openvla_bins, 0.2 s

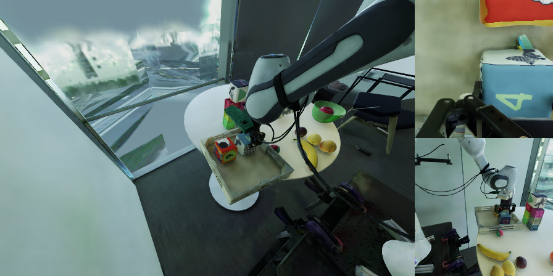R 182 13 613, 1 70 72, -39 -66 64, 74. Camera 516, -1 -69 -72

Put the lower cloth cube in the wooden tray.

128 128 128 128 128 128 254
